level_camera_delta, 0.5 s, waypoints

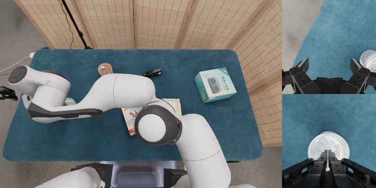R -398 761 240, 0 100 -1, -53 0 85, 3. L -606 655 215, 0 100 0, 88 0 47, 85. Camera 855, 1 93 37, 100 -1 0

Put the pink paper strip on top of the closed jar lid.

R498501500500499500497 L500500500
